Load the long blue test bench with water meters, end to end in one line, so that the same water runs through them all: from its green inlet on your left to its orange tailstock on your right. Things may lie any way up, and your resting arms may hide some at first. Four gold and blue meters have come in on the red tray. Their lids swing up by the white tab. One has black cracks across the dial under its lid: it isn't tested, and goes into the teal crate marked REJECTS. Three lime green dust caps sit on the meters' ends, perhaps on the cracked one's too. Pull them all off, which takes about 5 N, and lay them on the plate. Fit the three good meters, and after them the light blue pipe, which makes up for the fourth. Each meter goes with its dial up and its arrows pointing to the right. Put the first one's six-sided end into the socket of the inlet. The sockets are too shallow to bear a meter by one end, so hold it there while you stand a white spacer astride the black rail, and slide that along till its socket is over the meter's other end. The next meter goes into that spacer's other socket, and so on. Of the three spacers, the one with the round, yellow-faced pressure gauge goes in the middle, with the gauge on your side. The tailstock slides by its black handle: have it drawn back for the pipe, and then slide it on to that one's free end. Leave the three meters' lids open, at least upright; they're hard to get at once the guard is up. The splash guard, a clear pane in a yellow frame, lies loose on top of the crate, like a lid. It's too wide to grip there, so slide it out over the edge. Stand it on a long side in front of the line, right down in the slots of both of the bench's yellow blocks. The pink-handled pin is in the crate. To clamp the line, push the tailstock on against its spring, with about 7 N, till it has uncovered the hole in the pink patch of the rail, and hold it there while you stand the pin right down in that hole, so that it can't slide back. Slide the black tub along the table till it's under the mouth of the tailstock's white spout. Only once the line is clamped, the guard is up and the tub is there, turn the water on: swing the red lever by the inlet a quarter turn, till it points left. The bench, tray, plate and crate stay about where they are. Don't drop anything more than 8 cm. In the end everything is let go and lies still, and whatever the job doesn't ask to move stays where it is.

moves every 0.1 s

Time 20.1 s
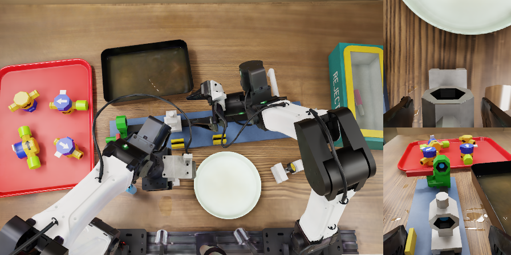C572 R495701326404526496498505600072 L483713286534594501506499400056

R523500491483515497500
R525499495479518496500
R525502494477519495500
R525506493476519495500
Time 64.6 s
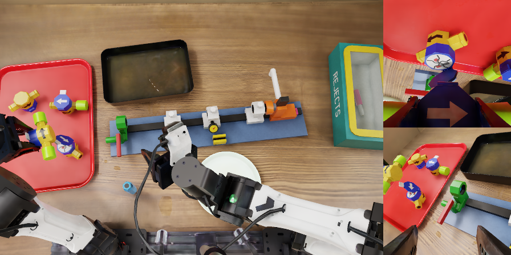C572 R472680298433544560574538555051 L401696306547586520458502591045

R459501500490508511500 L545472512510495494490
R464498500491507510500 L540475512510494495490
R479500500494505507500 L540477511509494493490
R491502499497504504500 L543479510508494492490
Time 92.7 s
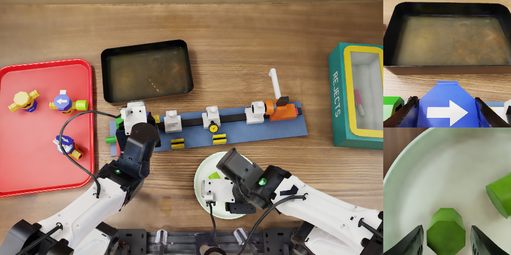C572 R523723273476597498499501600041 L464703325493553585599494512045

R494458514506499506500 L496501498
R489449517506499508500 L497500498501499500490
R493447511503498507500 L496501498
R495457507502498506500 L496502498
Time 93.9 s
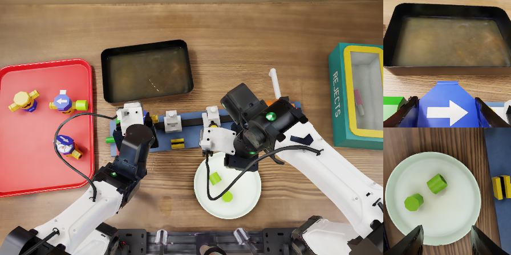C572 R519693294477597493512510599041 L463702324496552586599490511045

R482479538496503503500 L493503498499500507490
R481482539496504503465 L493503499499499505490
R480484540495505503465 L493503499499498502490
R480486539495505503486 L492502499499496500490
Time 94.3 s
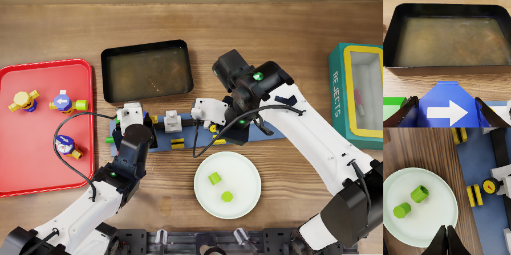C572 R515688308477597489517516597002 L462702324496552585599492510045

R479490539496506503500 L495502500499498500490
R478493539497506504500 L498502500
R478495539498507504500 L500502500499500502490
R478499538500507506500 L500502500
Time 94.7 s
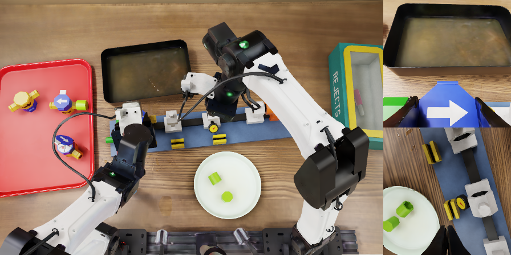C572 R509688321475596487523518595002 L462702324495552585599492511045

R477501537503506508500 L500502500
R477503537504506509500 L500502500
R480501530504505508500 L500502500
R481509525501505507500
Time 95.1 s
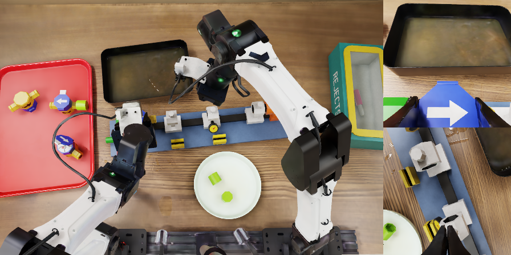C572 R503691332470595493528516595002 L462702324495552585599492511045

R479516524500505507500 L500502500
R477522526499506507500
R479528511492505502500
R481527498487504499500
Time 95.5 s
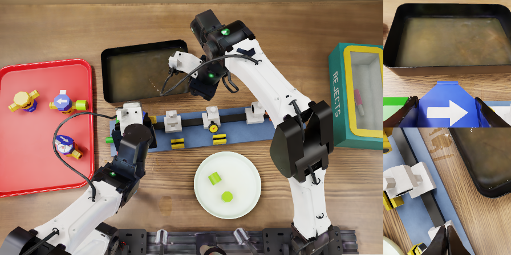C572 R499700338467594492533519593002 L462702324495552585599494510045

R483523492487503498500
R485512492491502500500
R487508492493501500500
R491506493494501500500
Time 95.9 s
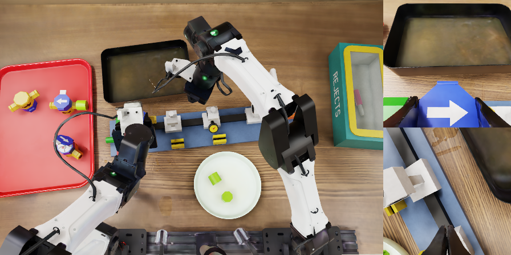C572 R497707336471594482536528589002 L462702324494552585599494510045

R493509494494501499500
R494510493494501499500
R493508494495501499500
R493506494495500499500
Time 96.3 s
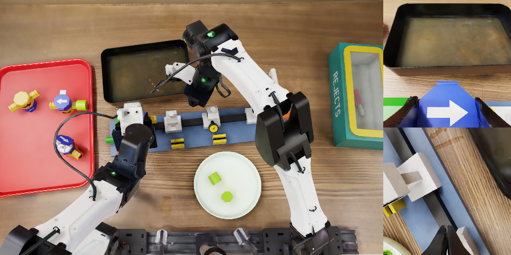C572 R498711335474594477539532586002 L462702324494552585599494510045

R493506495496500499500
R493506495496500500500
R494506495496500500500
R493503496497500500500
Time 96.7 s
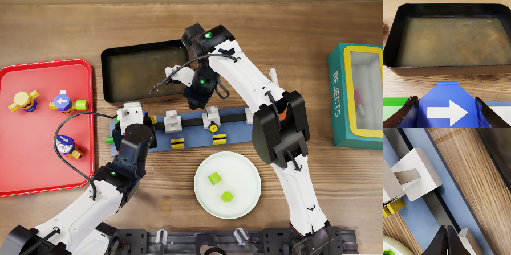C572 R498713334476593474541534585002 L462702324494552585599494510045

R492501497497500500500
R492499498
R492499499
R493498498
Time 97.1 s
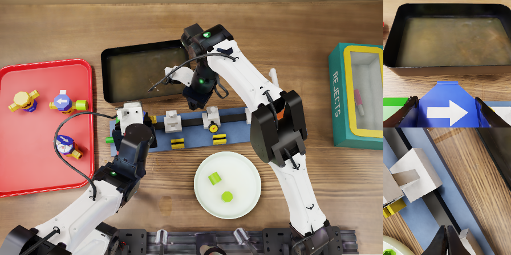C572 R498714334477593472541535584002 L462702325494552585599494511045

R493498498
R494499498
R495500498
R498500499
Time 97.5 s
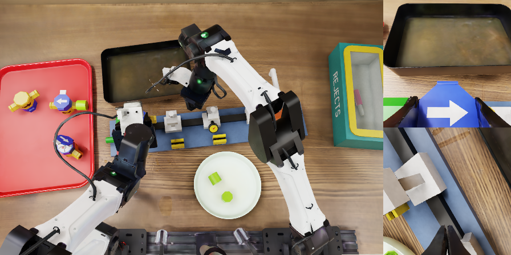C572 R496713333476593472540536584002 L462702325494552585599494511045

hold
hold
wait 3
R500506497
R499512494
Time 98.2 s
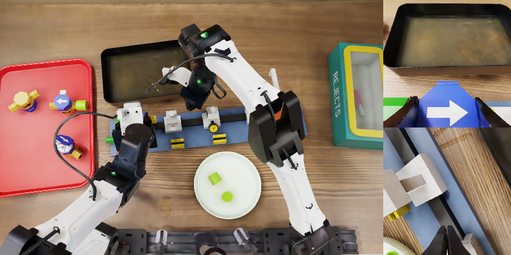C572 R496714333476593472540536584002 L462702325494552585599494511045

R500518491
R500515489
R499508492
R499505495
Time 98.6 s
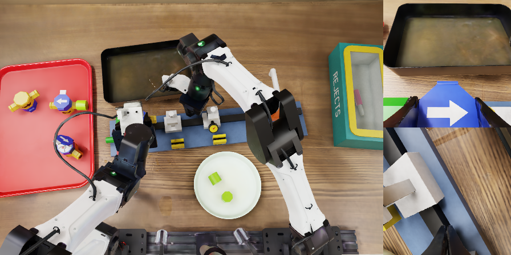C572 R495721331477593470541537584002 L462702325494552585599494511045

R498503496
R498504496
R499506496
R499507496
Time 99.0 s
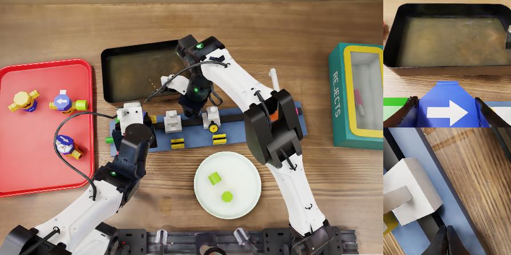C572 R494722331476593472540536584002 L462702325494552585599494511045

R500507496
R501506495
R501505494
R502505494
R502505495
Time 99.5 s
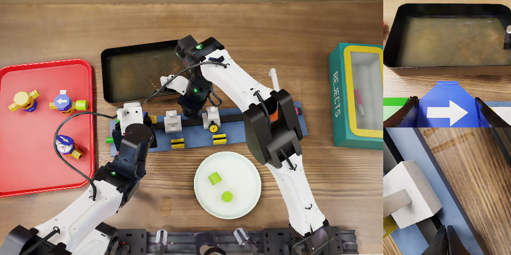C572 R494723331476593472540536584002 L462702325494552585599494511045

R502504495
R501502497
R501500497
R501500497
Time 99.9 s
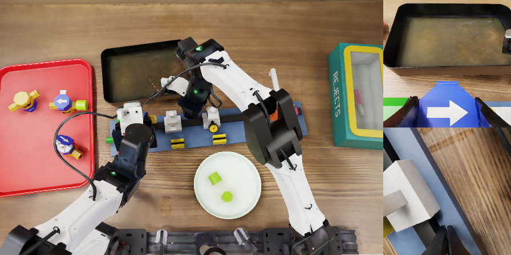C572 R494724331476593472540536584002 L462702325494552585599494511045

R500499498
R500498498
R500498498
R500498498
R500498498
R500498498
R500498498
R500498498
R495498498
R489498497
R483498496
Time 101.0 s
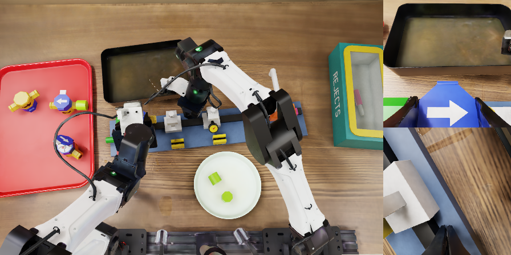C572 R494724331477593473541535584002 L462702325494552585599494511045

R478497496
R475498496
R475503497
R482507505
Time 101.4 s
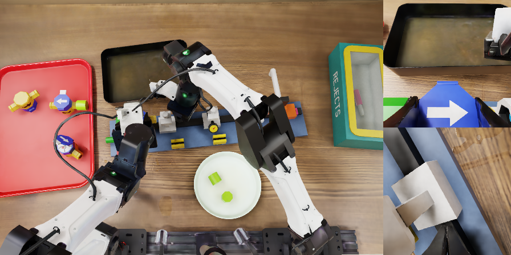C572 R487722327478593471539536585002 L462702325494552585599494511045

R488508509
R489506511
R490506511
R488506510
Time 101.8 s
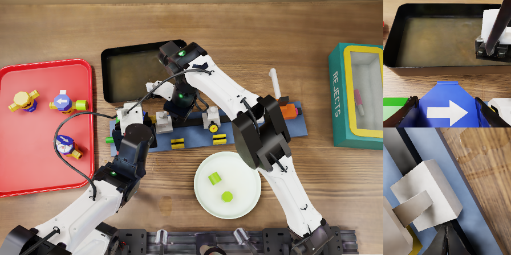C572 R485722327478593470540537584002 L462702325494552585599494511045

R488506510
R489506510
R489506510
R488506510
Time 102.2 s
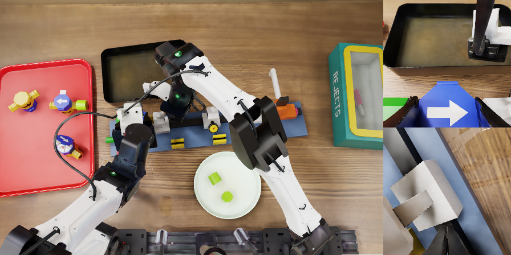C572 R483722326478593470540537584002 L462702325494552585599494511045

R490506510
R491507510502501502500 L500500500500501502490
R491506510502500503500 L500500500500503504490
R491506510502500503500 L500500500500500499490
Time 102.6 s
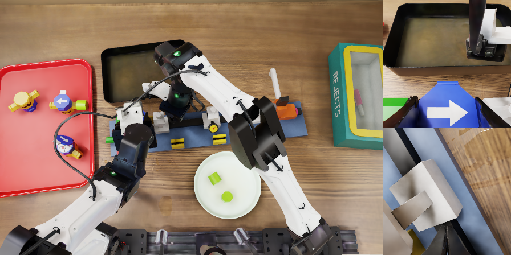C572 R483722326478593469541537583002 L462702325494552585599494510045

R491506510502500503500 L500500500501497495490
R491506510502500503500 L500500500500500499490
R493506508 L500501500500502504490
R495506506 L500501500500502503490
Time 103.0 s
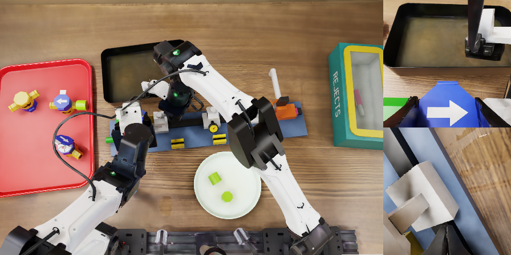C572 R482722327478593470541537583002 L462702325494552585599492511045

R495506505 L500501500500501501490
R495506505
R495506505
R495506505
R495506505
R495506505
R495506505
R495506505
R495506504
R495506505
R496506504
R495506505
R496506504
R495506504
R502505507
R508505509502501503500
R513504510502500503500
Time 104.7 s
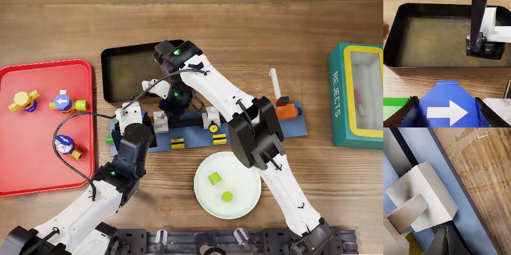C572 R482722328476592470541537583002 L462702325494552585599492511045

R518504510
R518502506
R516498502
R517481506505500501500
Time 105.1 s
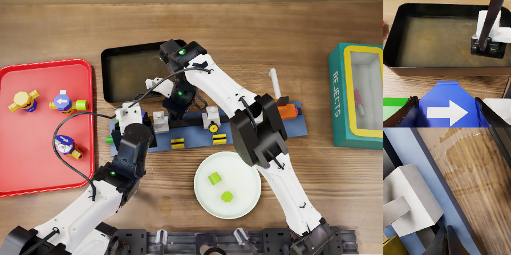C572 R484724330474592471540537584002 L462702325494552585599492511045

R521467510510500503500
R524455513513500505500
R525444511517502509500
R525440507519504512500
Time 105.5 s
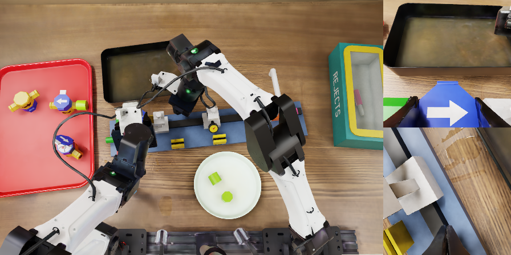C572 R487715332466593483538530587002 L462702325494552585599492511045

R523452501513504508500
R522460491512505508500
R521469483513507510500
R522469470513507511500
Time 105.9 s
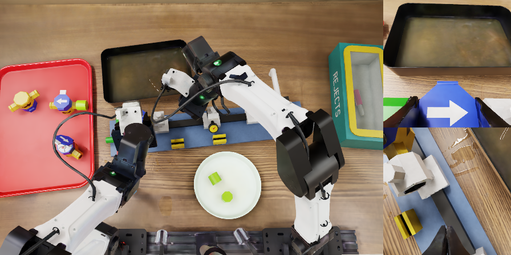C572 R491705329455589499538520590002 L462702325494552585599492511045

R517462467514507513500 L500500500500500500490
R513470477509506509500
R516474478509508508500 L500500500500500500516
R520478480512510509500 L500500500500500500516
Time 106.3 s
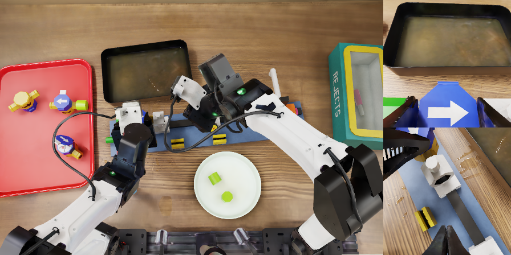C572 R494696321444582514541512591002 L462702325495552585599492511054

R525474474513511510500 L500500500500500500510
R524468475515512512500
R523470476515512512500
R524474476513513512500
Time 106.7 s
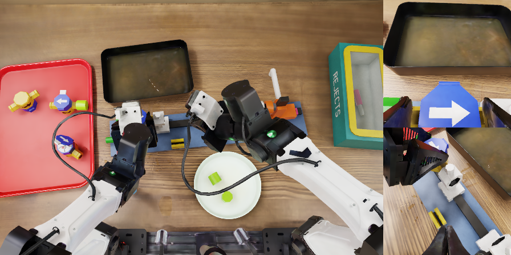C572 R498685312433567532546503589002 L461702325495552585599492511059

R522473478512513512500
R518470480512512513500
R514480489507510508500 L501489501504500499500
R513493497502508503500 L502478502508500497500
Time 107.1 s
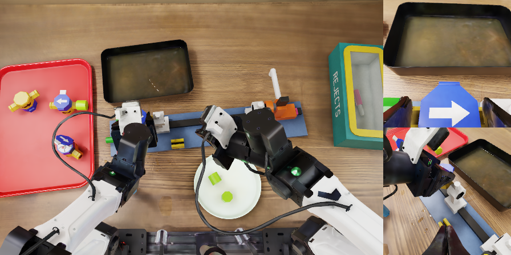C572 R500675305426552543550500587002 L461702325495552586599491511059

R512504504500507500500 L502479502507500497500
R511506504500506499500 L501485501505500498500
R511505504501506499500 L503494489502500501500
R511504504501506499500 L506497476501501504500
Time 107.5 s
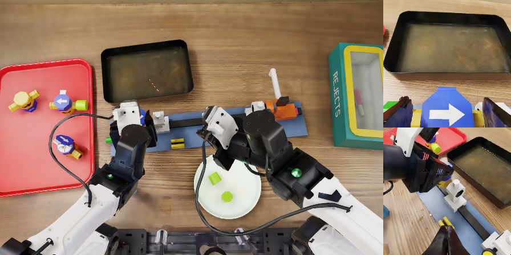C572 R501676305427553544552501585002 L462699323496549587599490510059

R509502504501505499500 L504497468501500505500
R506499503501503499500 L500498466501497506500
R503500502 L497497468502496506500
R502500501 L496496471503495505500
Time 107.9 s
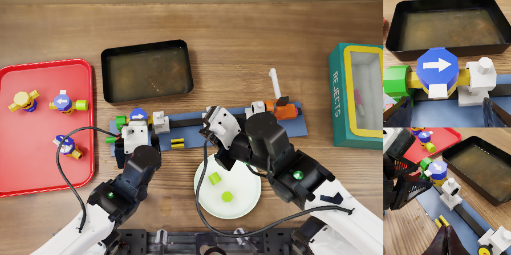C572 R502676305429553546554500584002 L465699311496552585600498505059

L494495479504494503500
L493495490504494501500
L493496497504494500500
L493504501502496501460
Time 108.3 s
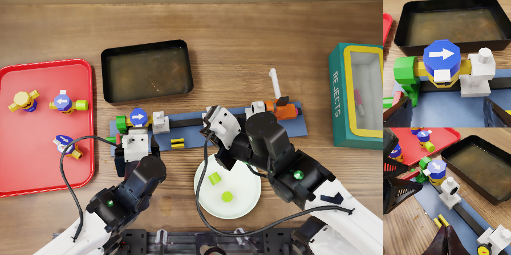C572 R503676305429553546555500584002 L465698308493550586600499508048

L494510503501497501460
L495512504500498501471
L495514503498499503489
L496513502
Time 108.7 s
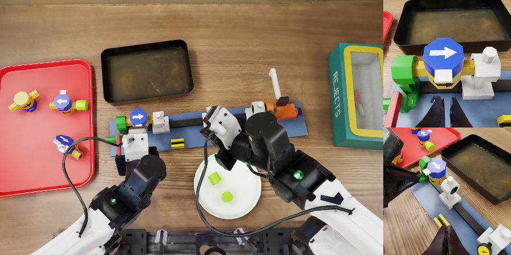C572 R503677305429553546555500584002 L464701309492549587600499510007

L497511502500500501500
L497511502
L497512501499499500500
L498510500
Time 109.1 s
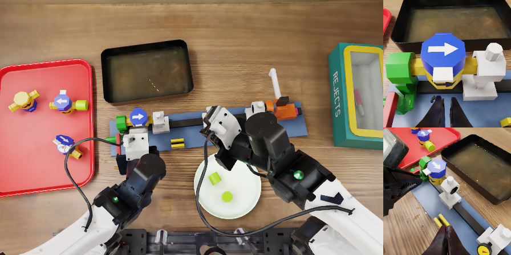C572 R503677305429553546555500584002 L464704310492549587599499510007

L498507500
L498504500
L497502499
L497502499
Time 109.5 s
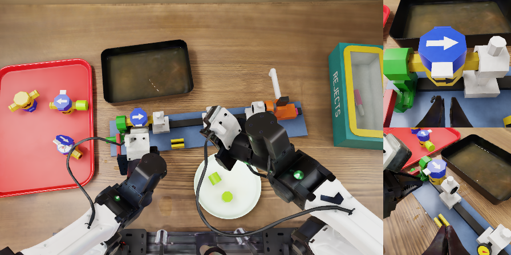C572 R503677305429554546555500584002 L464705310491551586599500510007

L498501499
L498501499
hold
hold
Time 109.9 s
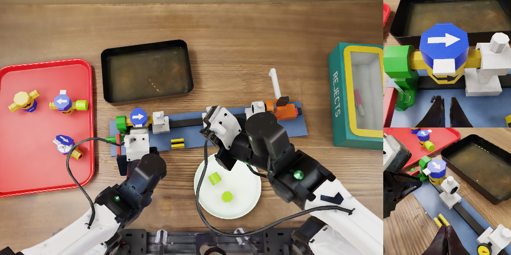C572 R503677305429554546555500584002 L464706310491551586599500510007

hold
hold
hold
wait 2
L502492511503500499500
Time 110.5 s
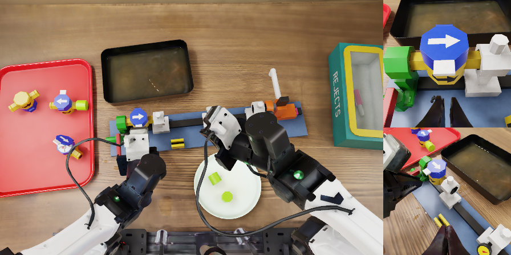C572 R503677305429554546555500584002 L464705310491550586599499511007

L505483521505500497500
L504491517501501500500
L505497511
L505499508499503501500
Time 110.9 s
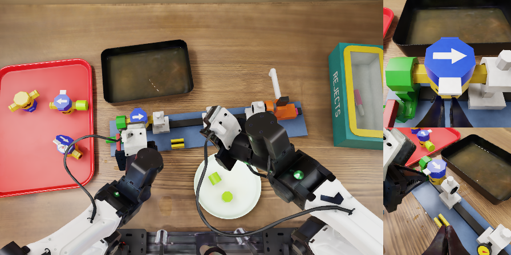C572 R503677305429554546555500584002 L463705314490549587599498513007

L504499507
L503502506498502502500
L502505504497502502500
L502504503498502502500
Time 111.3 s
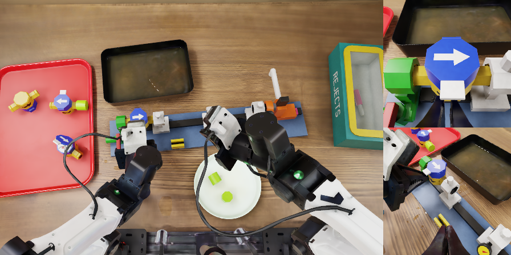C572 R503677305429554546555500584002 L462706315489550586599499513007

L504501503
L504500503
L504501502
L503500502
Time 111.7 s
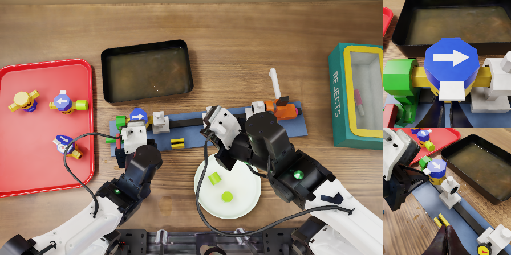C572 R503677305429553546555500584002 L462706315490550586599499512007

L503500502
L503499502
L503498502
L503497502
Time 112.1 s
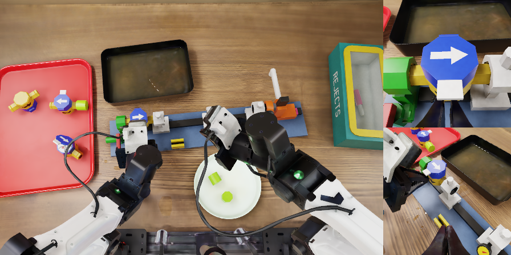C572 R503676305429553546555500584002 L462707315490550586599500511007

L502497502
L502497502
L502497502
L502497502
L501498501
hold
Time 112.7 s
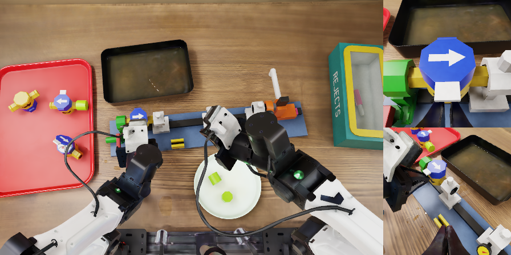C572 R503676305429553546555500584002 L463706315490550586599500511007

L500489499
L500479498
L500470502503500498500
L501468506504500497500
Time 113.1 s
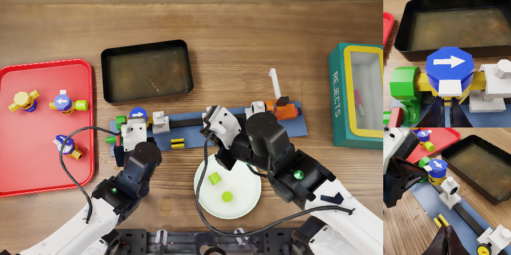C572 R503676305429553546555500584002 L462701315490551586599501511007

L500479509501500499500
L498486512499500501500
L498489518499500500500
L499490520500501500500
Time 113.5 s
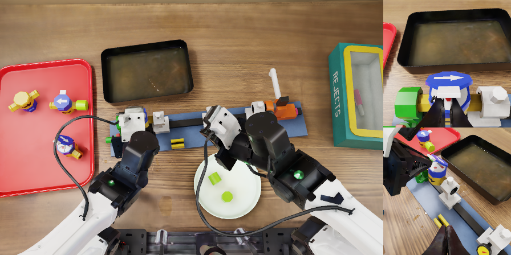C572 R503676305429553546555500584002 L462695320489551586599500512007

L500493515
L500495515
L499497515
L499498515
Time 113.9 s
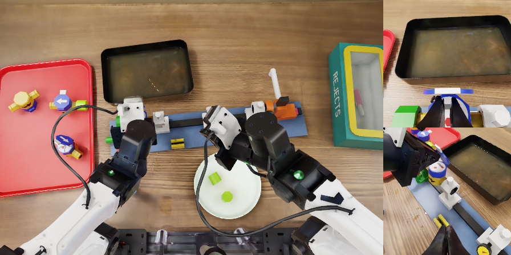C572 R503676305429553546555500584002 L462694325490551586599500512007

L500498509
L500499508
L499499509
L499499510
